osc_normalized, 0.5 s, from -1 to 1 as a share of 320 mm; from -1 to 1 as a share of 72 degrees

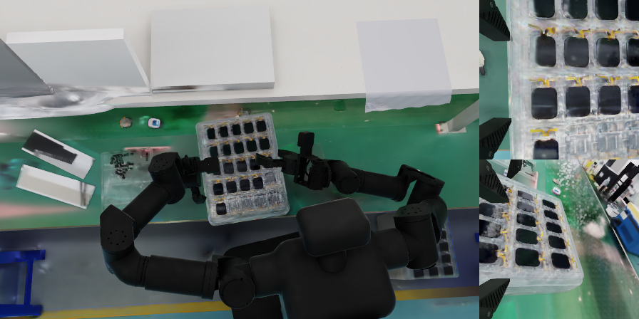R 411 39 86, 58 54 -62, 13 -81 -58, 108. L 363 281 37, -1 -19 -98, -99 10 -1, 108. Camera 20 222 1492, 27 -6 -96, -22 -98 0

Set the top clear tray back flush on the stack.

[0.001, 0.010, -0.002, 0.000, 0.000, 0.000, -1.00, 0.003, 0.024, -0.005, 0.000, 0.000, 0.000, -1.00]
